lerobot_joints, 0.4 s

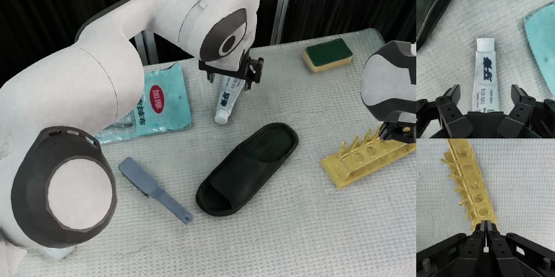R joints 22 -5 -42 -144 -5 141 30, 431 -410 173, 0 0 -100, -100 3 0, 2. L joints -8 70 -45 -56 47 113 113, 671 -163 70, 4 -2 -100, 44 90 0, 74. Camera 100 -11 849, 48 -9 -87, -18 -98 0
{"right_j1.pos": 21.7, "right_j2.pos": -4.7, "right_j3.pos": -42.5, "right_j4.pos": -144.0, "right_j5.pos": -4.9, "right_j6.pos": 140.5, "right_j7.pos": 30.2, "right_grip.pos": 2, "left_j1.pos": -8.2, "left_j2.pos": 69.8, "left_j3.pos": -45.4, "left_j4.pos": -56.4, "left_j5.pos": 47.0, "left_j6.pos": 113.1, "left_j7.pos": 113.1, "left_grip.pos": 87}

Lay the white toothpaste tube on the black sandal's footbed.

{"right_j1.pos": 21.7, "right_j2.pos": -4.7, "right_j3.pos": -42.5, "right_j4.pos": -144.0, "right_j5.pos": -4.9, "right_j6.pos": 140.5, "right_j7.pos": 30.2, "right_grip.pos": 1, "left_j1.pos": -9.0, "left_j2.pos": 72.4, "left_j3.pos": -44.2, "left_j4.pos": -55.6, "left_j5.pos": 47.4, "left_j6.pos": 115.3, "left_j7.pos": 113.1, "left_grip.pos": 87}
